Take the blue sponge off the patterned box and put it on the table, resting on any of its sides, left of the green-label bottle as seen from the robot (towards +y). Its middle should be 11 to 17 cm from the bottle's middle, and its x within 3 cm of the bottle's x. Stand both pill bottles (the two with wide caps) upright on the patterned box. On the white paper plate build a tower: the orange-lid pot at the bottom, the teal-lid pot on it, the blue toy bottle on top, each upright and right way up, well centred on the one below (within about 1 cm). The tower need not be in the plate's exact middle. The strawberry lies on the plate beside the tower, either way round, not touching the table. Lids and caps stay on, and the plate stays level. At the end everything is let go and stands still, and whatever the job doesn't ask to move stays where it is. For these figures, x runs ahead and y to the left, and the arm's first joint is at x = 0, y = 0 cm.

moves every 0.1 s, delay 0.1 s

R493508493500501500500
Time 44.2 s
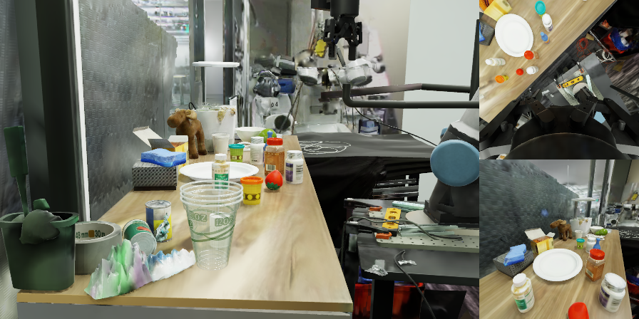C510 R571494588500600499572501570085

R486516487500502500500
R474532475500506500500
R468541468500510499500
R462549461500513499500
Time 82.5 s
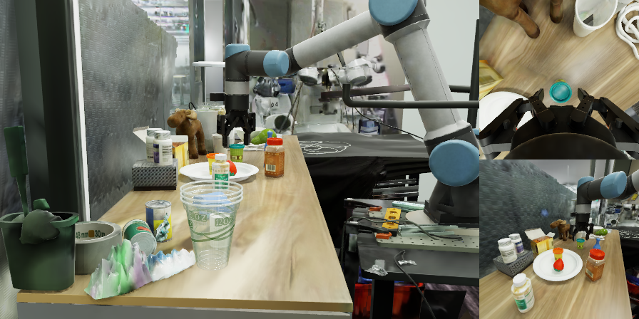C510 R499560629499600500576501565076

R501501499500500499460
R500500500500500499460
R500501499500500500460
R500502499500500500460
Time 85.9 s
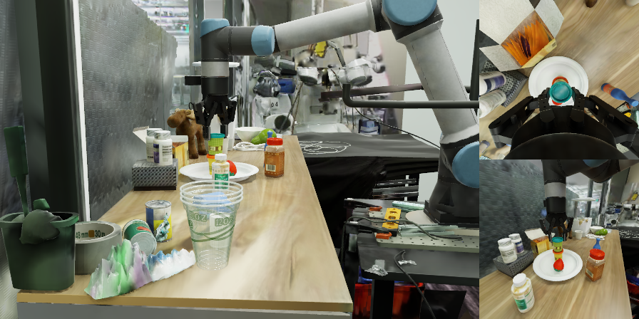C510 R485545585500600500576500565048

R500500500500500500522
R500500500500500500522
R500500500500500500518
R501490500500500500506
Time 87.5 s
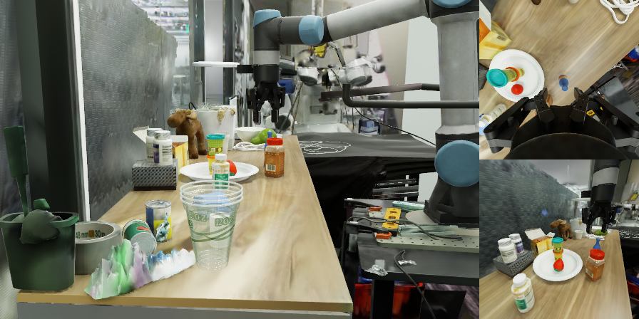C510 R521537607500600500576500565060

R504497503
R500497500
R500497500
R500497500
R500498500
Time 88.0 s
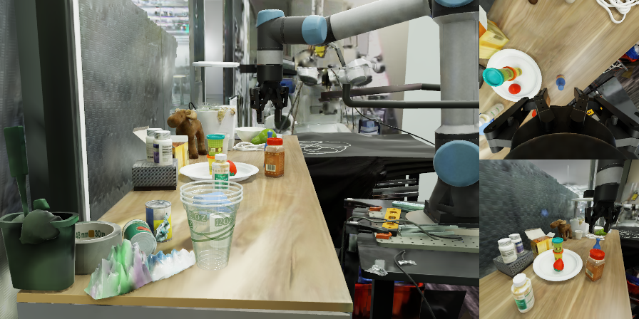C510 R523537608500600500576500565060

hold
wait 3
R500509500
R500520500
R501536500
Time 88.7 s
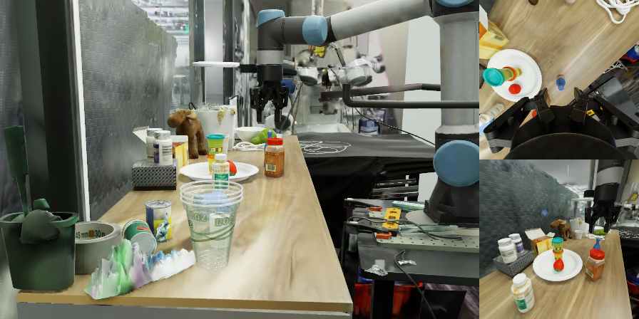C510 R523539608500600500576500565060

R501545500
R502543499
R501536499
R501525499
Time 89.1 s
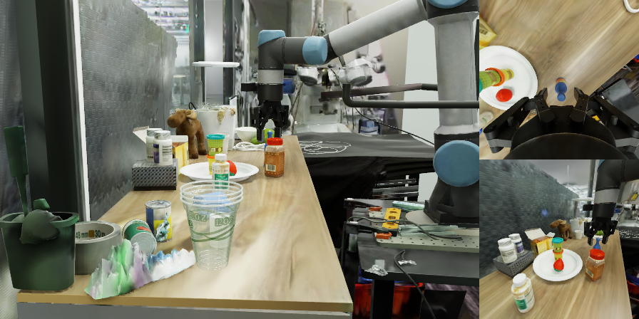C510 R523553608499600500576500565060

R501520500
R501514499
R501512499
R501505499500500499460
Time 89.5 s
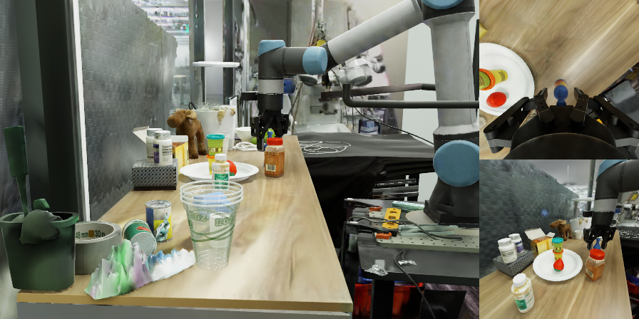C510 R523558608499600500576500565060

R501499500500500499460
R501498500500500499460
R500500499499500500460
R500501499499500500469
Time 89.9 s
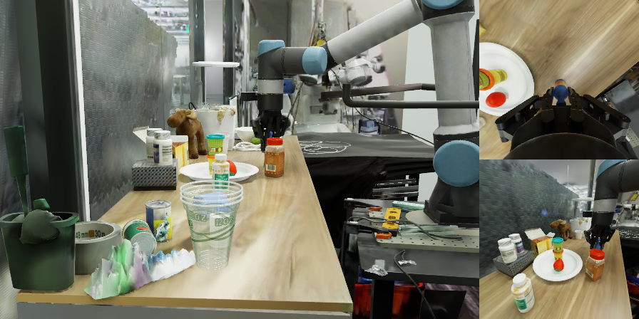C510 R523558608500600500576500565030

R501501500500500500470
R501501500500500499470
R501501500500500499470
hold
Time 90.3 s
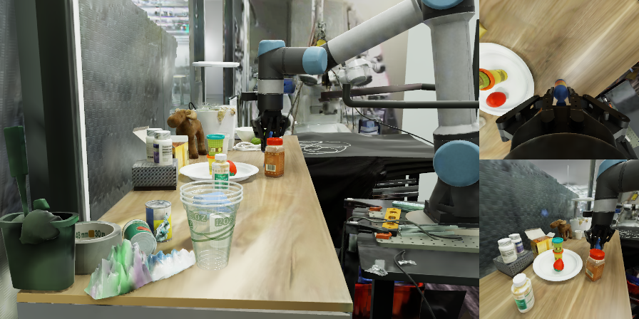C510 R523557608500600500576500565030

hold
hold
R499488499
R497474498
R483456489
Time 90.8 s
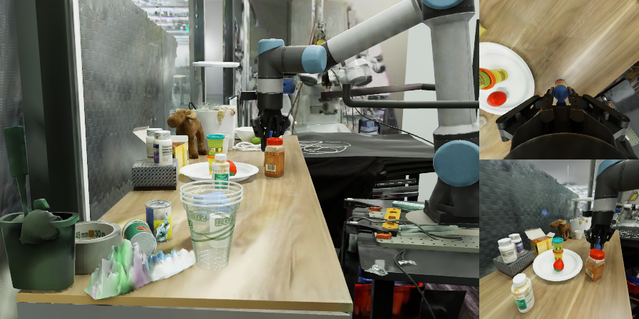C510 R523555608500600500576500565029

R469447481
R455444472
R451447469
R446453466
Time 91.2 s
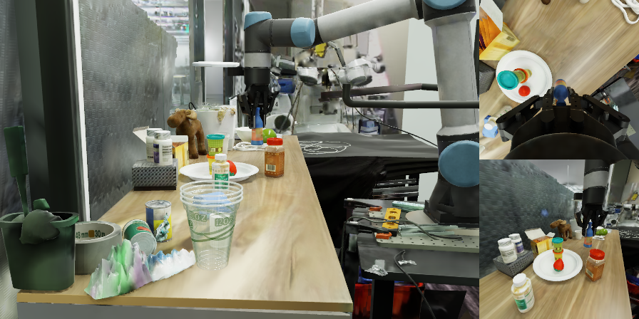C510 R511537601500600500576500565029

R445457465
R448471468
R453482470
R469504480
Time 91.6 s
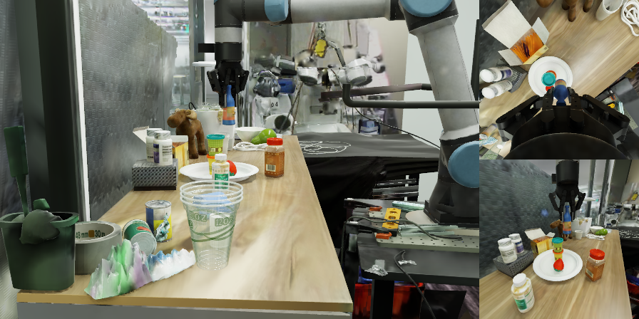C510 R491522589500600500576500565029

R482518488
R494522497
R497517499
R500512500
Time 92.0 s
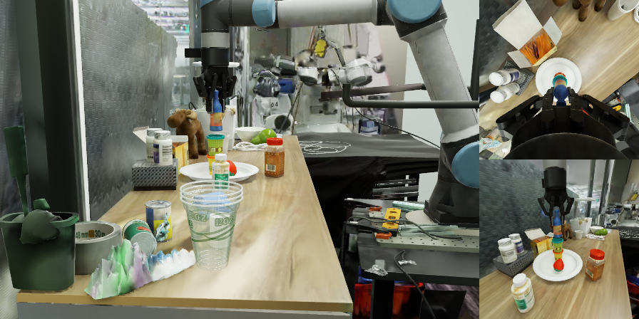C510 R485527585500600500576500565029

R500510500
R499505500
R499502500
hold
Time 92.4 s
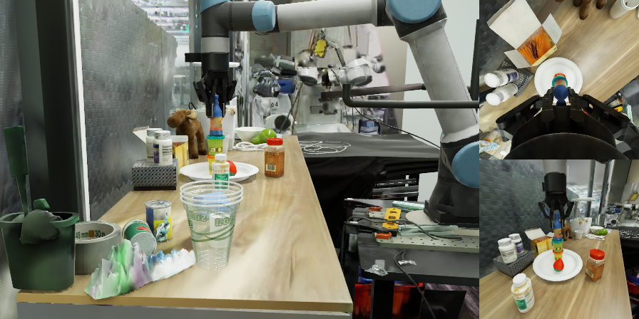C510 R485530585500600500576500565029

hold
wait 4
R500500500500500500531
R500500500500500500531
R500500500500500500531
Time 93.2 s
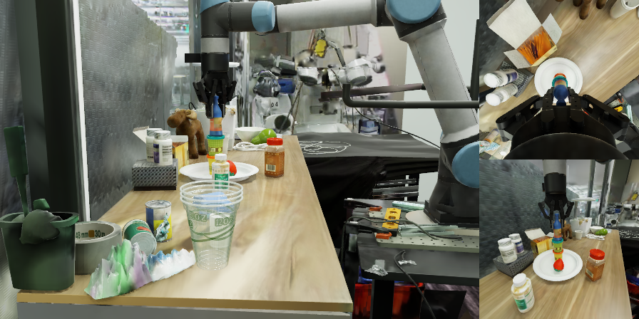C510 R485530585500600500576500565033

R500500500500500500524
R500487500500500500537
R500475500500500500526
R506458500500500500525
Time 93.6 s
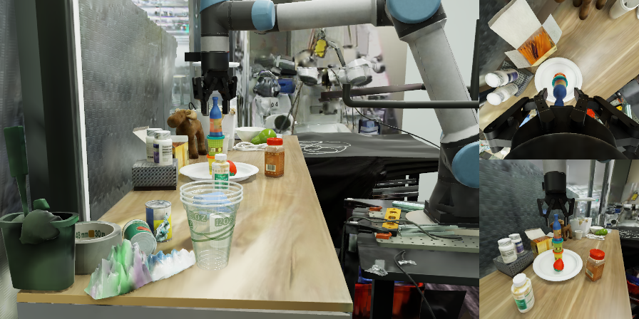C510 R485528585500600500576500565066

R513451500500500500513
R523450500
R528456501
R525468501
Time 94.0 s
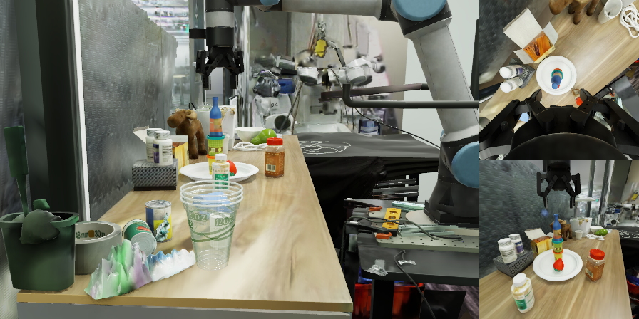C510 R490512585501600500576499565085

R519476501
R510488501
R505493501
R501497501
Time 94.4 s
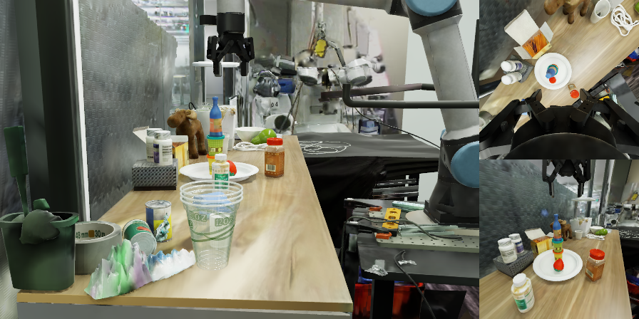C510 R496505585501600500576500565085

R501497501
R501498501
R501498501
hold
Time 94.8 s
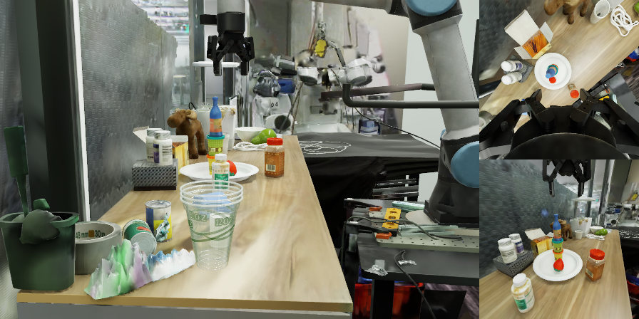C510 R496504585501600500576500565085

hold
hold
hold
hold
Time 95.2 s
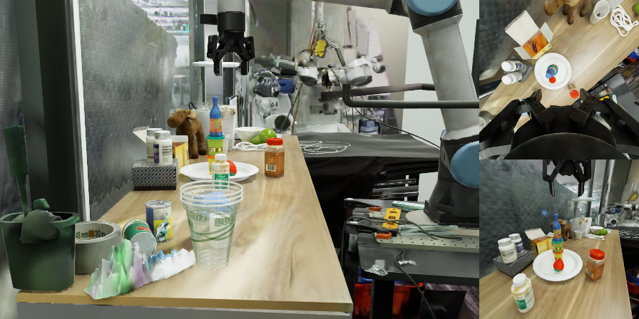C510 R496504585501600500576500565085

hold
hold
hold
hold
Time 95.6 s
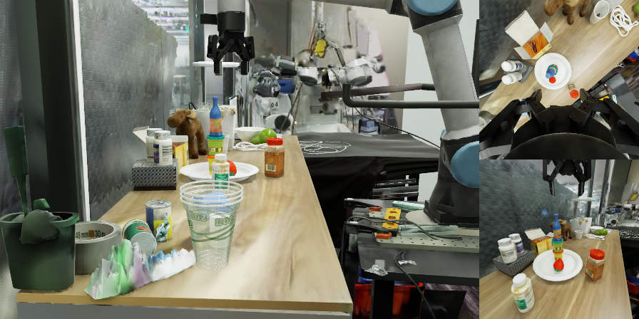C510 R496504585500600500576500565085

done
